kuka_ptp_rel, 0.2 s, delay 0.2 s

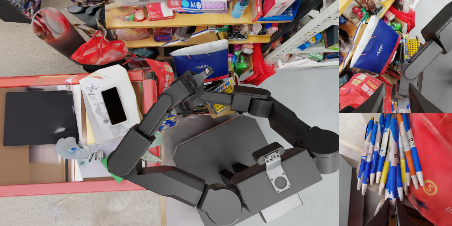R joints -40 -2 65 -61 -29 35 51, 381 170 296, 1 50 -87, 100 2 3, 8. L joints 88 -41 -76 103 95 -17 -68, 421 62 676, 11 -56 -82, -98 -18 -1, 29. Camera 289 255 1654, 7 -4 -100, -43 -90 0

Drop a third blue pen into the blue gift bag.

R: PTP_REL {A1 -0.09, A2 0.27, A3 0.09, A4 -0.37, A5 -0.21, A6 -0.11, A7 0.06}
R: GRIP(2.7)
L: GRIP(30.0)
